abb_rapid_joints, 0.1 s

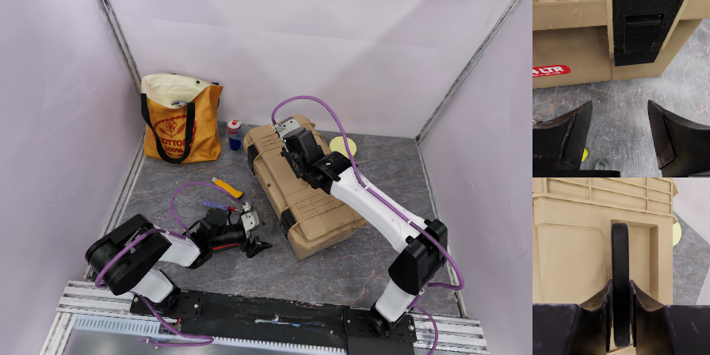R joints 43 101 96 -39 27 -6, 384 -50 247, 77 12 -63, 43 -82 37, 17. L joints -36 85 13 54 31 9, 216 40 84, 35 -90 -26, -93 -37 2, 68. Camera -144 30 953, 55 3 -84, 9 -100 3
T_ROB_R: MoveAbsJ [42.9,101.0,95.8,-39.5,27.4,-5.8], vmax, fine, tool0;
T_ROB_R: g_MoveTo 17.4;
T_ROB_L: MoveAbsJ [-36.1,85.2,13.3,53.8,31.5,8.8], vmax, fine, tool0;
T_ROB_L: g_MoveTo 68.1;

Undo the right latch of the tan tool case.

T_ROB_R: MoveAbsJ [42.6,102.3,94.7,-36.7,34.5,-4.0], vmax, fine, tool0;
T_ROB_R: g_MoveTo 3.1;
T_ROB_L: MoveAbsJ [-36.4,85.8,14.8,55.0,31.4,8.3], vmax, fine, tool0;
T_ROB_L: g_MoveTo 67.5;
